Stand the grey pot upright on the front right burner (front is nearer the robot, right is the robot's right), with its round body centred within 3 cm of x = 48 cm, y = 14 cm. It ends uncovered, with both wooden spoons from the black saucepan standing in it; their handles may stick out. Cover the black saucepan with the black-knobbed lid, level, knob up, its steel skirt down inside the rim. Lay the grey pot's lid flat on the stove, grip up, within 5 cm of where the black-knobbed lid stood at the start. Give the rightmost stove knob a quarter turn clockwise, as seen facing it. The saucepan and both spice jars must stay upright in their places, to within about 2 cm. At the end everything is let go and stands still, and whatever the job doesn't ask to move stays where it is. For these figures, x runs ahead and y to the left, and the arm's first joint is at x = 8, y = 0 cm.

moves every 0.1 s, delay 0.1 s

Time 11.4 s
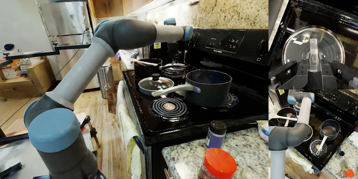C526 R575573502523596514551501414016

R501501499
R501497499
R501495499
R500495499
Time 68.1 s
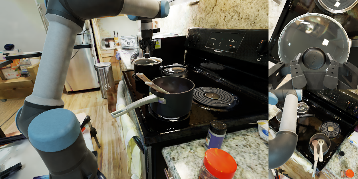C526 R519550483500600500565500424051

R500502499
hold
hold
hold
hold
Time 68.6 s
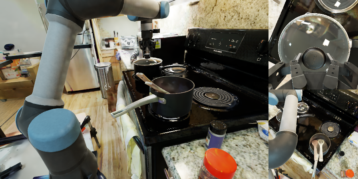C526 R519551483500600500565500424051

hold
R500499499500500500517
R500499499500500500517
R500499499500500500517
R500499500500500500517
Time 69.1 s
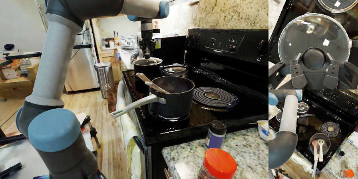C526 R519551482500600500565500424052

R503485501500500500515
R506471502501501499500
R522460508504504494500
R538454514508508489500
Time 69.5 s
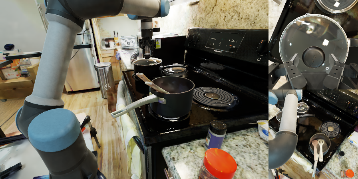C526 R520548482500600500565500424068

R535464513507508490500
R528475511506506492500
R518486507503504495500
R510494505502502498500
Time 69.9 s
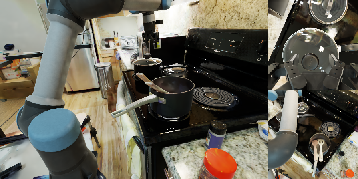C526 R527539485508600506561500420068

R506498503
R504500503
R502501502
R501501502
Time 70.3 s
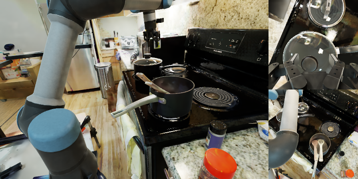C526 R529538485509599507560500420068

hold
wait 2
R511504505501501499500
R542515518503503496500
R582529532505506492500
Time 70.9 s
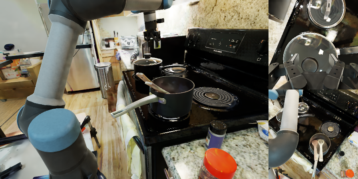C526 R530538486509599507559500419068

R616543541507508489500
R601538533506507491500
R604542529506507490500
R586536521505506492500
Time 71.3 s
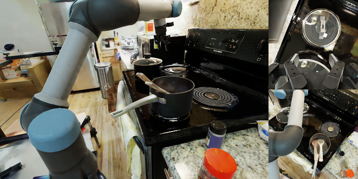C526 R552546495517598511555500416068

R562527514504504494500
R540518508502502496500
R522510503
R511505501
